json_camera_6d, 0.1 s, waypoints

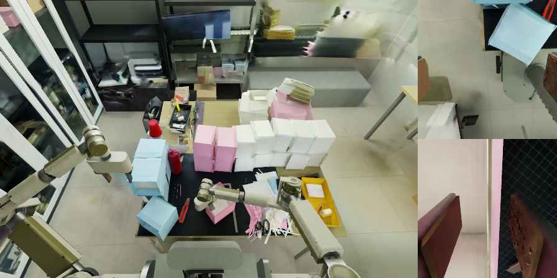R -8 405 1247, 0 65 76, -82 44 -37, 34. L -386 174 922, -1 65 76, 100 1 0, 84. Camera 1301, 0 -65 -76
{"right": {"position": [-0.008, 0.405, 1.247], "rotation": [0.576, 0.618, -0.535, -0.817, 0.439, -0.374], "gripper": 0.034}, "left": {"position": [-0.386, 0.174, 0.922], "rotation": [0.007, -0.758, 0.652, 1.000, 0.010, 0.000], "gripper": 0.084}}

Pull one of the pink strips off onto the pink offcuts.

{"right": {"position": [0.001, 0.357, 1.182], "rotation": [0.571, 0.628, -0.528, -0.821, 0.432, -0.374], "gripper": 0.033}, "left": {"position": [-0.386, 0.174, 0.922], "rotation": [0.007, -0.758, 0.652, 1.000, 0.010, 0.001], "gripper": 0.084}}
